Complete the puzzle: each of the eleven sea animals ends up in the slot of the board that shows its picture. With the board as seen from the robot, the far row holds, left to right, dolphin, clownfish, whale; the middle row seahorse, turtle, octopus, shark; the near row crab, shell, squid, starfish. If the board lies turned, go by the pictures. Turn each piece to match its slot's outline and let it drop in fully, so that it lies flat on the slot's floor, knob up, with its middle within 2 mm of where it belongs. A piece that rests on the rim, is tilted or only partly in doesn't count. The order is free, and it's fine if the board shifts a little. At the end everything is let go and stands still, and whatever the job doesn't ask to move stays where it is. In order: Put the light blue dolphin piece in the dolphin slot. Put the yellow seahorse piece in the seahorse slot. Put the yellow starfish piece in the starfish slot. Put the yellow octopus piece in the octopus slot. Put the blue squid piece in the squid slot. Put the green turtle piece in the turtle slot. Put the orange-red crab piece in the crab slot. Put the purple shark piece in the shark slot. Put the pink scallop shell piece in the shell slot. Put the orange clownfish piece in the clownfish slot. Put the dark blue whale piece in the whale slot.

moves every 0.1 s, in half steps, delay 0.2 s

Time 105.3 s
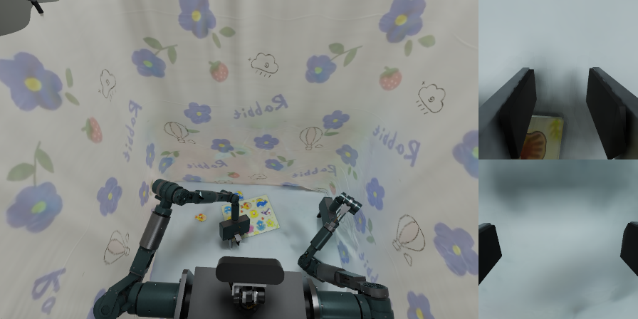C552 R613797367495600496495496400080e577772311 L493804342499590456413477456034e448673343

L427504561510452506500e505470484
L423498571514450507500e505468484
L419492580516448507500e503470484
L418486582518450505500e503474486
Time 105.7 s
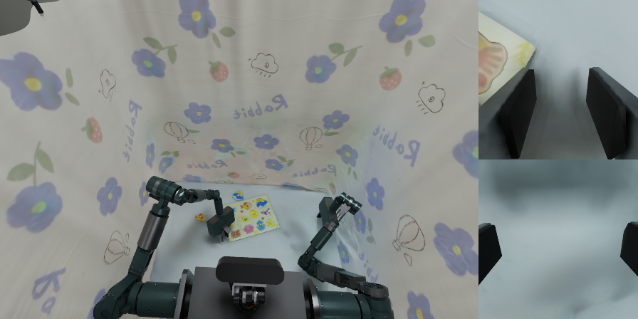C552 R613797367495600496495496400080e577772311 L476805355511592463440477424034e449666340

L414480582520452505500e501474486
L411476580522456505500e501476486
L417474572520460505500e501480488
L427474559518466505500e500482490
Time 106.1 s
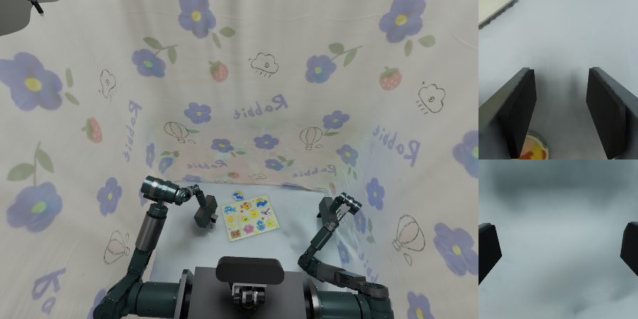C552 R613797367495600496495496400080e577772311 L461802370518596480468487406034e450661337

L440476547516472503500e500486490
L455480532510480502500e502490494
L471488519506490502500e500494496
L488496507e500498498
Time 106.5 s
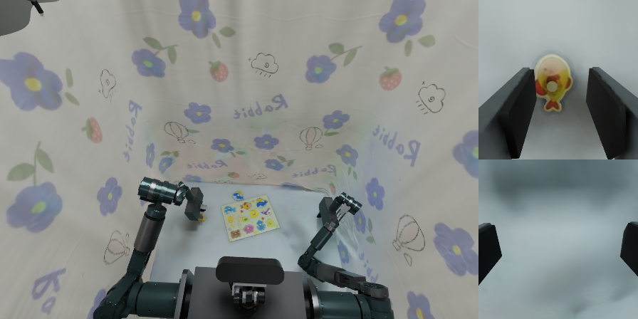C552 R613797367495600496495496400080e577772311 L446797382518598497492499400034e450657335

hold
hold
hold
hold
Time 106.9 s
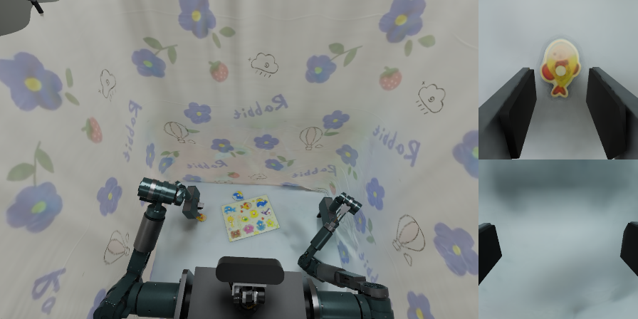C552 R613797367495600496495496400080e577772311 L444796384518598500495500400034e449657335

L500508500
L500518500
L500536500e455504528
L500550496e442510537
L504546496
L504546496
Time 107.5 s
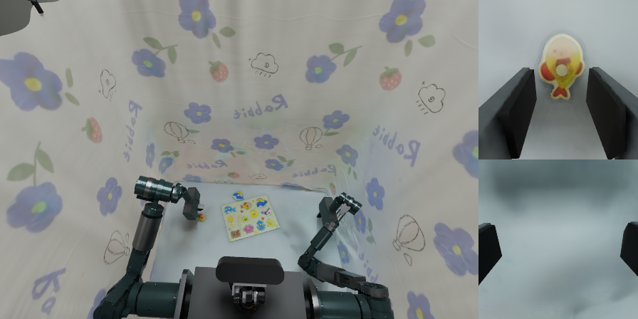C552 R613797367495600496495496400080e577772311 L443801384517599500495501400034e445658338

L502536498e459516526
L500526496e453508522
L502516500
L502510500
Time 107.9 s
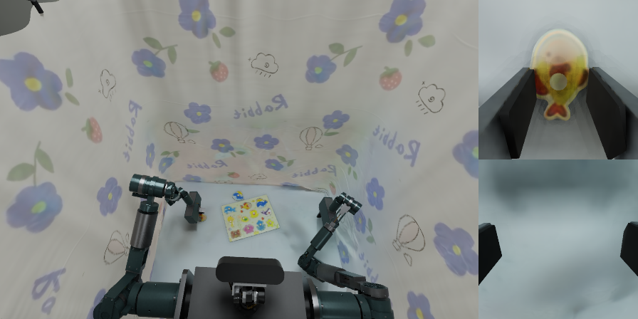C552 R613797367495600496495496400080e577772311 L443810384517599500495501400034e439662343

L500504498500498500466
L500500498500498500466e484498505
L500500500500500500488e484498505
L502500500500500498490
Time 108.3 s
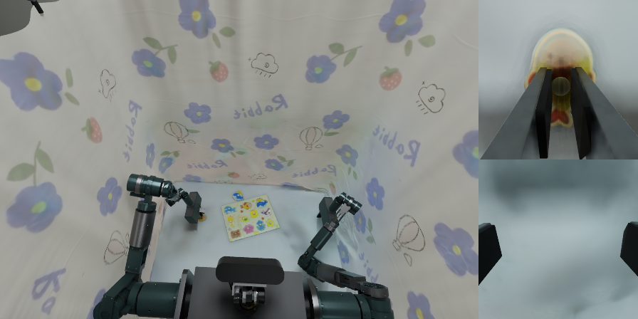C552 R613797367495600496495496400080e577772311 L443811384517599500495501400011e436663345

L500500500500500500490
L500500500500500500490
hold
hold
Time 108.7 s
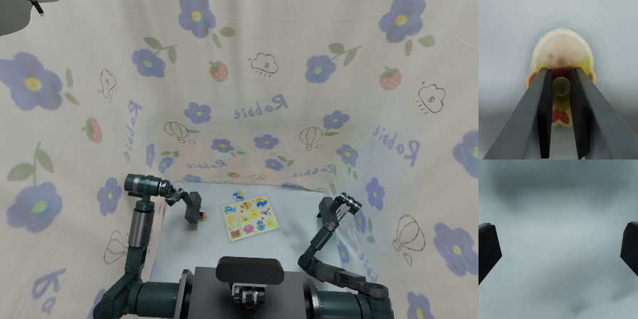C552 R613797367495600496495496400080e577772311 L444811384518598500496501400011e434663345

hold
hold
L500484500
L500468500
L508458506
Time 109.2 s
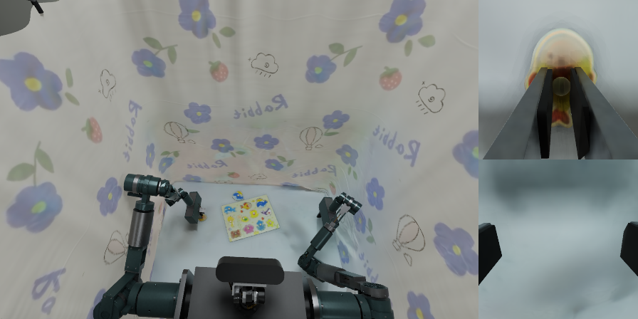C552 R613797367495600496495496400080e577772311 L444811384518598500496501400011e434662345

L516454507500498502490e503468478
L553468516500492504490e529486479
L587484526500488504490
L603494529500488506490
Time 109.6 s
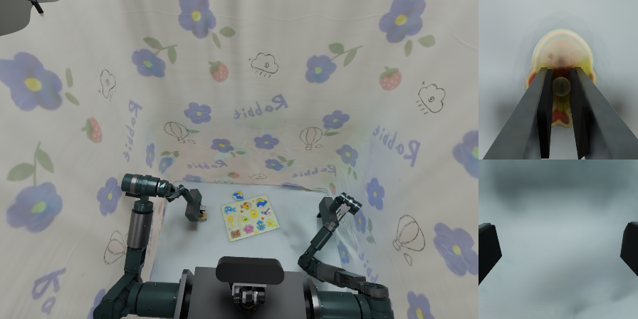C552 R613797367495600496495496400080e577772311 L447803384517599500498500400011e437658341

L613500531500488506490e581536476
L613502531500486506490e550538490
L618502533498486506490
L618504533498488506490
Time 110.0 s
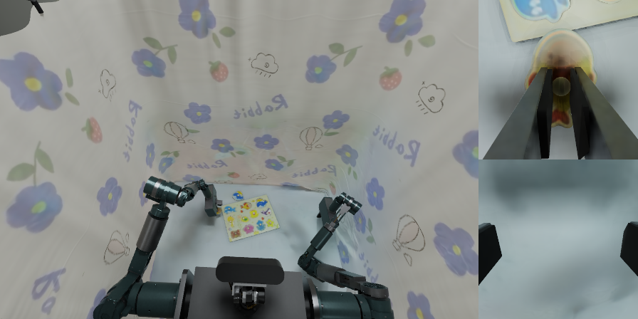C552 R613797367495600496495496400080e577772311 L469801391513599501509500400011e452663336

L617508531500486506490e497562530
L609514527498486504490
L603522519496488502490
L565518517500492502490
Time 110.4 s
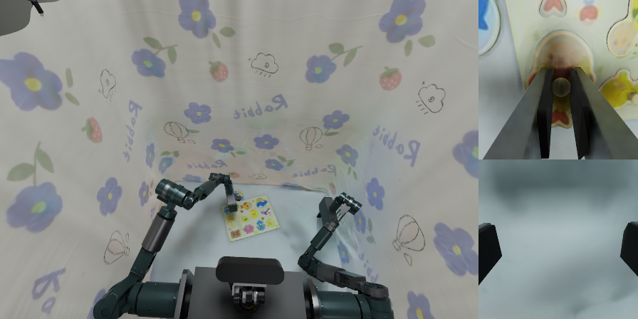C552 R613797367495600496495496400080e577772311 L494802397508600501521499402011e456674339

L536512506
L516508501
L510508502
L508506504e485526515
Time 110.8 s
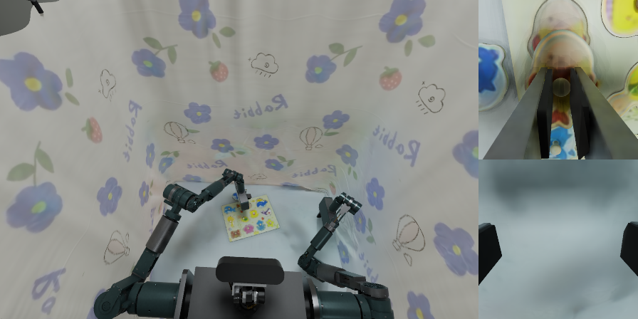C552 R613797367495600496495496400080e577772311 L506805401506600501525500403011e456687343

L508508504e483528515
L510508502
L508506502
L504504502
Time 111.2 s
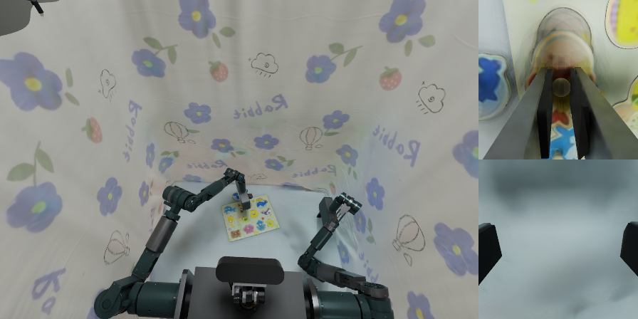C552 R613797367495600496495496400080e577772311 L508806401506600501526500403011e454691345

Le492512506
Le492508506
hold
hold
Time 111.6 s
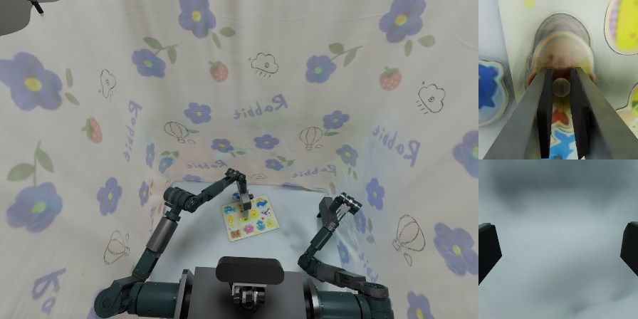C552 R613797367495600496495496400080e577772311 L509807401506600501525500403011e453693346

hold
hold
hold
L502506500
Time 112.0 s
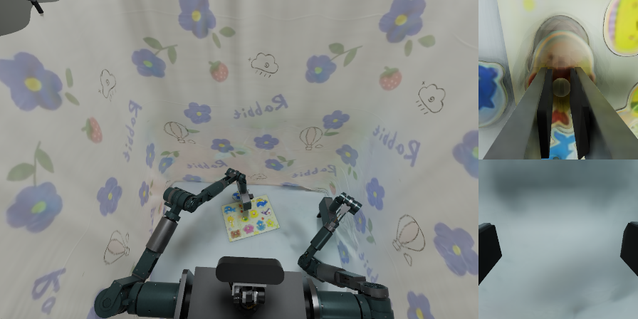C552 R613797367495600496495496400080e577772311 L509807401506600501525499403011e453694346

L506512502498498502490
L506512502
L506510502
L506506502e488518509
L506504502e484518509
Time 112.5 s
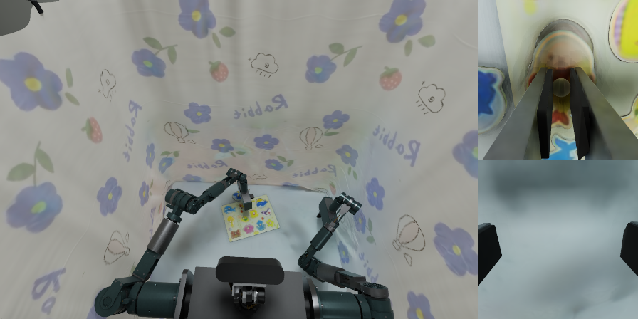C552 R613797367495600496495496400080e577772311 L510809402506600500526499404011e454697346

L508504500
L504502500
L504502502
L506500502
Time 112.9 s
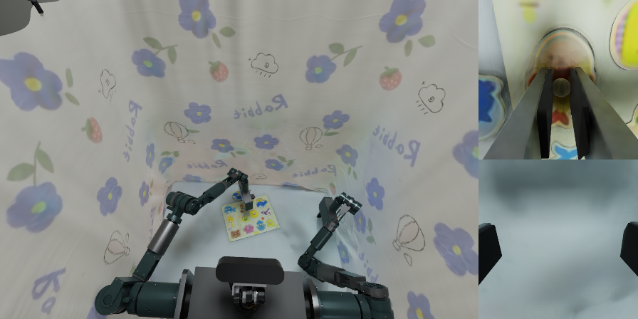C552 R613797367495600496495496400080e577772311 L511809402506600500526499404011e453701346

Le492508504
Le490504504
L502502498500500498523
L498502500500500500523
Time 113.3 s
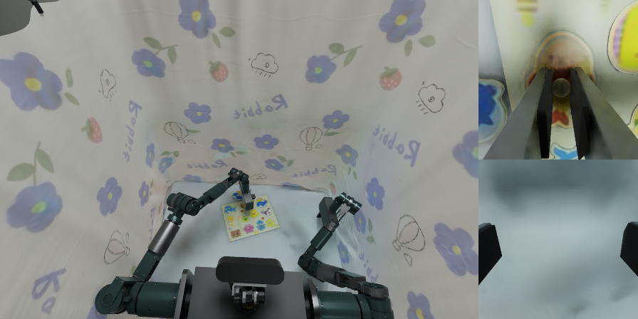C552 R613797367495600496495496400080e577772311 L512809403505600501526499403011e453702346

L498500500500500500511
hold
hold
hold
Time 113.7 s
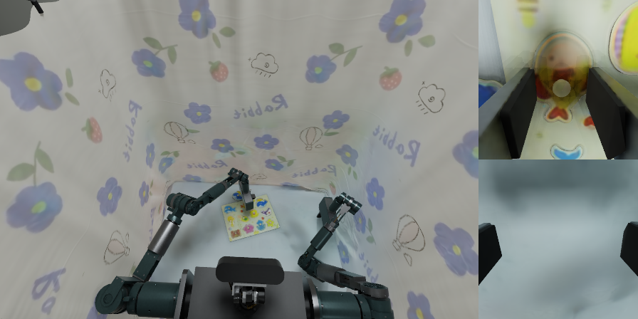C552 R613797367495600496495496400080e577772311 L512810403506600501526499403033e453702347

L500488500
L500474500
L499456488
L499444474
L498448448
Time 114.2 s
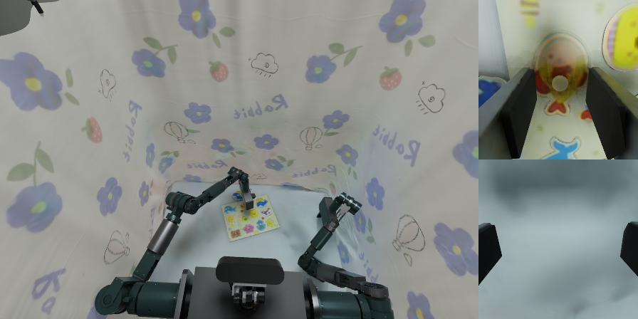C552 R613797367495600496495496400080e577772311 L512806402506600500526499403033e452698347

L497456428e470414495
L495472432e474438495
L498484450
L499494472
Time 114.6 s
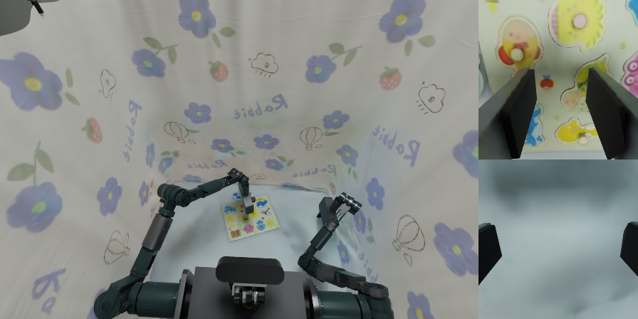C552 R613797367495600496495496400080e577772311 L511797390506600500526499404033e448682346

L500496496
hold
hold
hold
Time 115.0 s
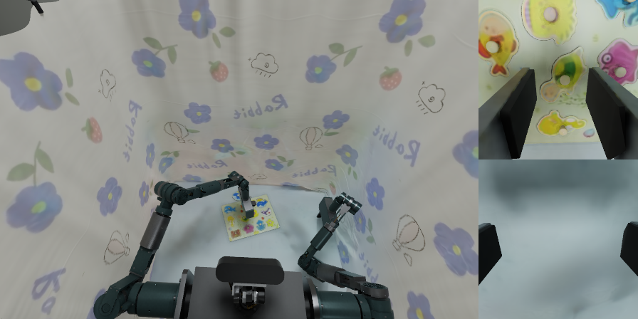C552 R613797367495600496495496400080e577772311 L511795384506600500526498403033e446676345

L494502496e500496498
L476506491498496502500e500482494
L451508484494490504500e500468490
L425510483494482506500e497454484
L403508484496476506500e495446478
L387502489496468506500e493438474
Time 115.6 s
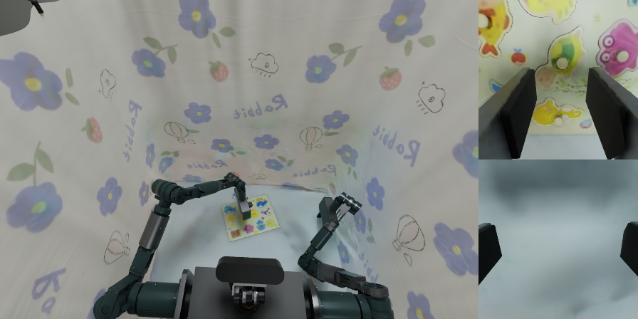C552 R613797367495600496495496400080e577772311 L504797382504600498532496405033e446672343

L380494493498462506500e493440472
L374486500502458506500e493440468
L384480501504456504500e493446468
L398480503506460502500e495454472
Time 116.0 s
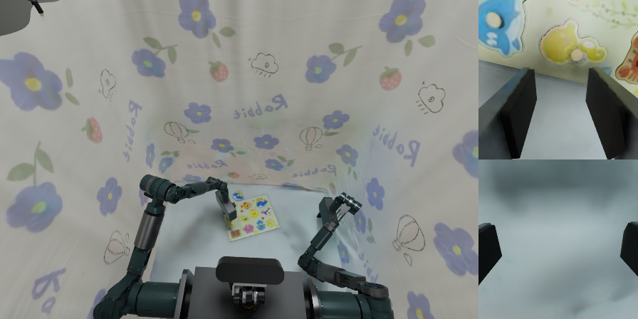C552 R613797367495600496495496400080e577772311 L480797380501600496555496416033e445660338

L420482502506470502500e495466476
L452486500504482502500e497480486
L482494501502494500500e498492494
hold
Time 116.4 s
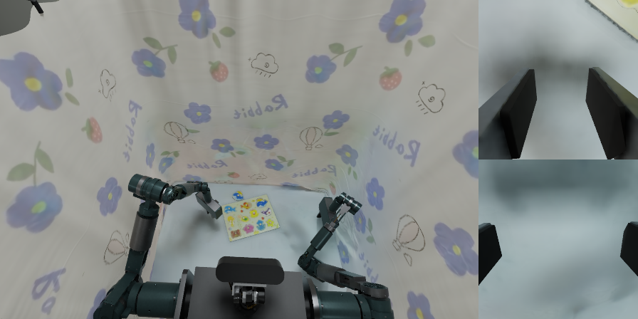C552 R613797367495600496495496400080e577772311 L460794380500600500576500435033e444651333

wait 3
R496498506502496500500e500498502
R483496527504486502500e498494506
R466494556508472502500e497488512
R444490583514458501500e495484518
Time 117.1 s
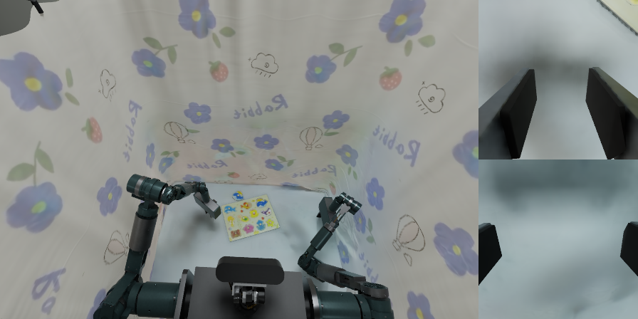C552 R612797368495600497497497400080e576771312 L460793380500600501576500435033e443650332

R420484600520444501500e493478520
R397478611522436501500e491474524
R371472616524428501500e491468530
R351466613526422501500e491464530
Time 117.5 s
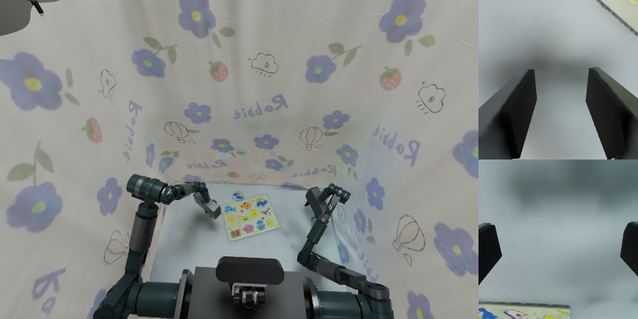C552 R598794387493599507532509406080e575767316 L460793380500600501576500435033e443650332

R332464602526420499500e489460533
R322466586526418497500e489458533
R311472567526418495500e491456532
R310480547524420493500e491454530
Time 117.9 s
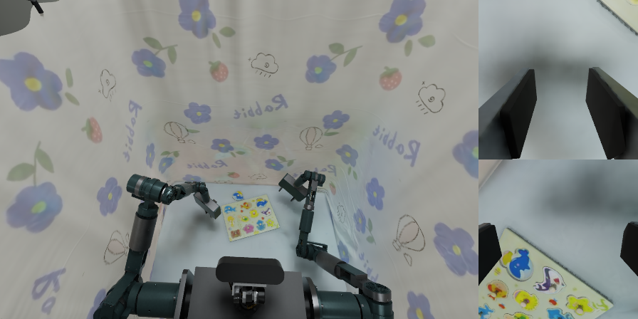C552 R564788411484597520579524444080e573760322 L460793380500600501576500435033e443650332

R323490524522422491500e491452530
R338502509520426491500e493452528
R364516498518436489500e495454524
R390528493515442487500e495454522
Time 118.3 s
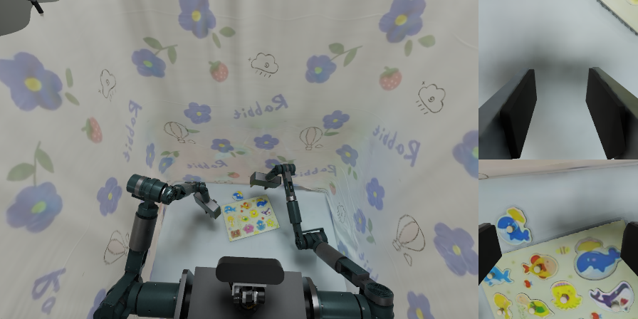C552 R524785420474594524597526504080e572750329 L460793380500600501576500435033e443650332

R414536492513450487500e495456520
R440538495513458485500e497458518
R464540498511464485500e497462516
R484538505509472486500e499464514
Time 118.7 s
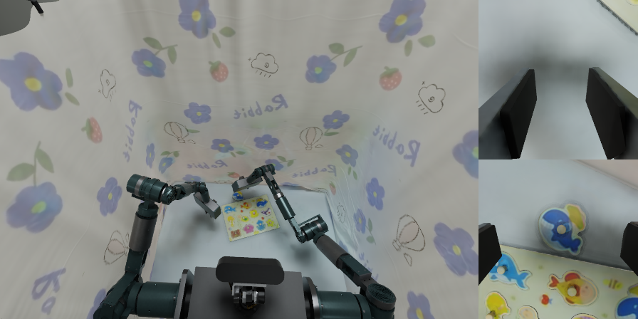C552 R501792419472593523587515546080e571741334 L460793380500600501576500435033e443650332

R496534508507478488500e499468512
R504526510506484490500e498476508
R506520510506488492500e500484506
R504508506504494496500e502494504
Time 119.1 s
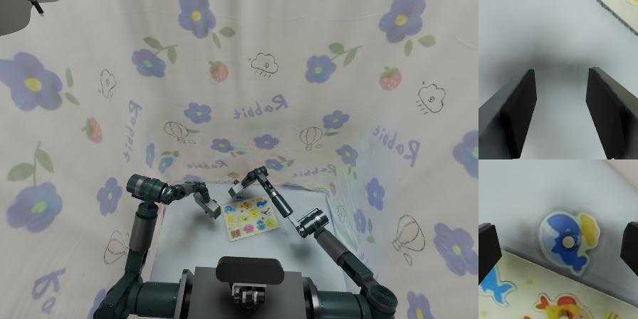C552 R497800420476594524577504564080e570734336 L460793380500600501576500435033e443650332

Re502498502
hold
hold
hold
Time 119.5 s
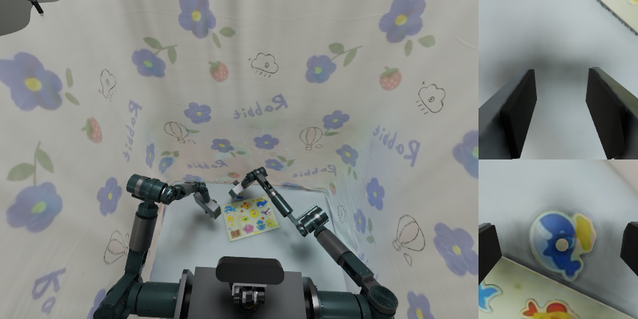C552 R498801421477594525574500567080e570731337 L460793380500600501576500435033e443650332

hold
R502504500500500500460
R502508500500500500460
R502514500500500500475
R502518500500500500490
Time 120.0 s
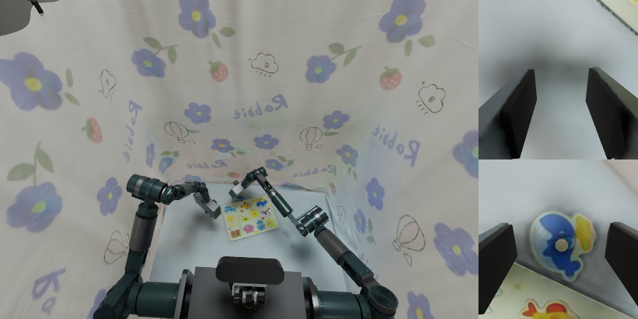C552 R498801421477594525574500567052e570732337 L460793380500600501576500435033e443650332

R500528500
R500536500
R500532498
R500522498
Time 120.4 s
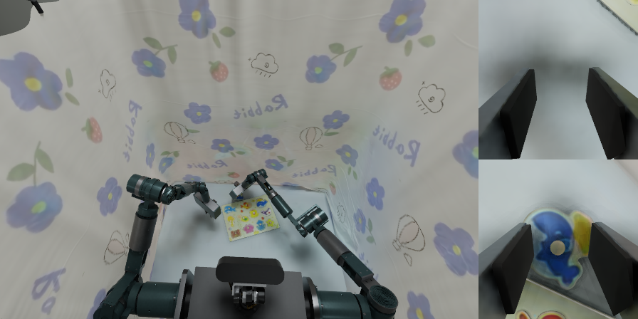C552 R498808421477594525574500567036e569732337 L460793380500600501576500435033e443650332

R500514500
R500508500
R500502500500500500465
R500500500500500500465
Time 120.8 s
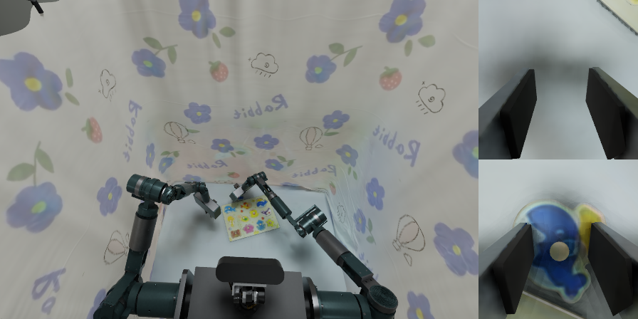C552 R498811421477594525574500567036e568732336 L460793380500600501576500435033e443650332

R500500498500500500487
R500500500500500500491
R498500500500500500491
R500500500500500500491
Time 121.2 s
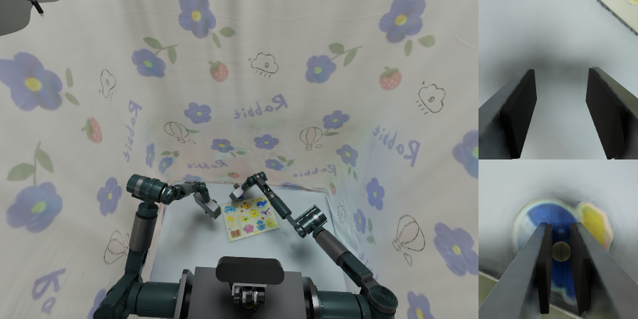C552 R498811421477594525574500567011e568732336 L460793380500600501576500435033e443650332

hold
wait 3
R500484500
R500468500
R508460498500496500491
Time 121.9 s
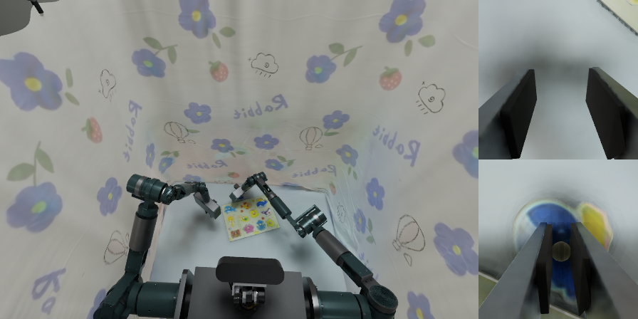C552 R498810420477594525574500567011e569732336 L460793380500600501576500435033e443650332

R516456497500492500491
R542468494502474496491
R569488485500458494491
R587500482500452492491
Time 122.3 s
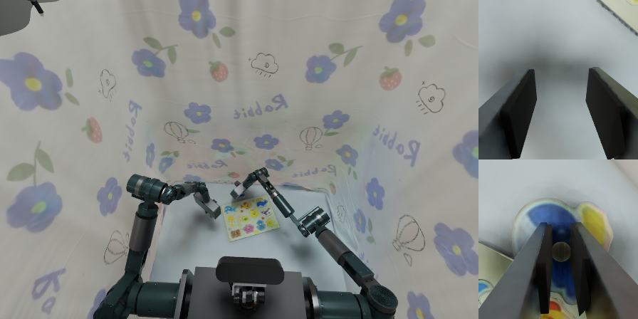C552 R500802420476594523570500572011e574734337 L460793380500600501576500435033e443650332

R593502480500448492491
R595506478502446492491
R597510480502446492491e586514504
R587518482502452492491e574508503
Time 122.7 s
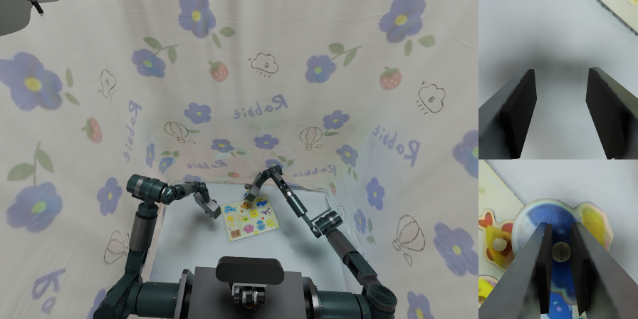C552 R521801414474596512532496595011e592742339 L460793380500600501576500435033e443650332

R585524484504456492491
R554518490502474496491
R526512495500488498491
R506508496
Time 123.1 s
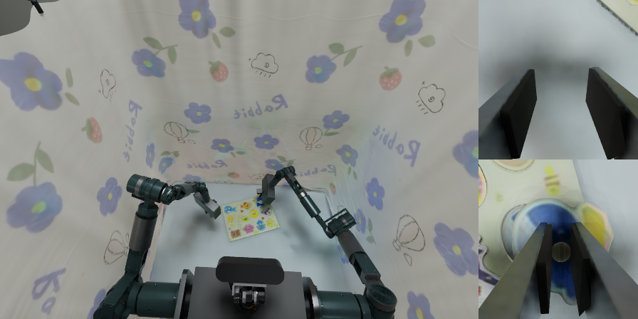C552 R537805411476597506502495600011e604744339 L460793380500600501576500435033e443650332

R496506496
R494506496
R494508494
R494508494
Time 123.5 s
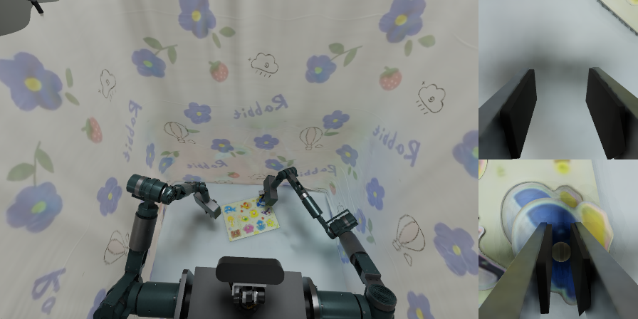C552 R537806410476597505499495600011e606745338 L460793380500600501576500435033e443650332

R492506496
R494504498
hold
hold
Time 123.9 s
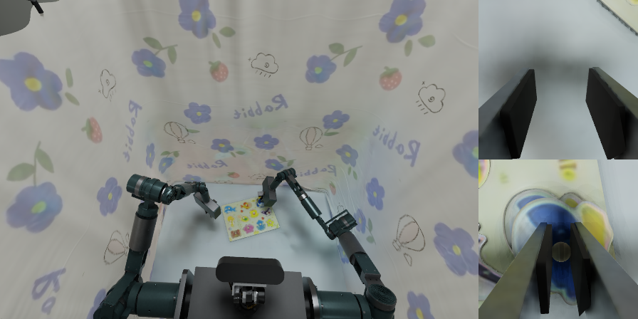C552 R535807409476597505498495600011e605745338 L460793380500600501576500435033e443650332

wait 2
R500504494502502500491
R500508490
R498508490
R496506494
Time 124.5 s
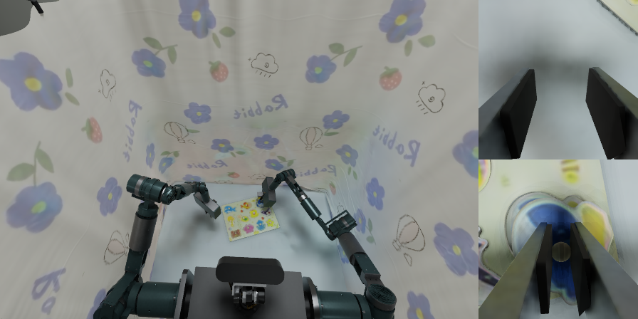C552 R535808408476597506499494600011e605746337 L460793380500600501576500435033e443650332

R496504496
R496504498
R496504498
R496502496
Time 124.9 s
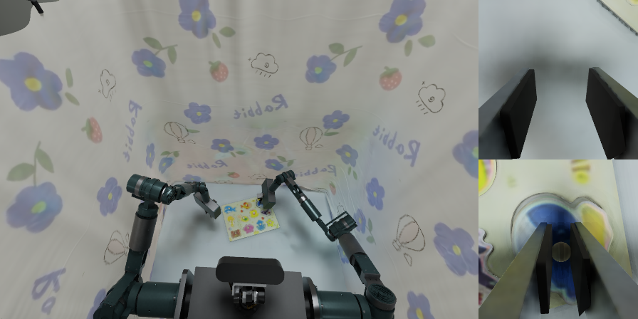C552 R534809407476597506499494600011e606748337 L460793380500600501576500435033e443650332

R496500498
R496500498
R496500498
hold
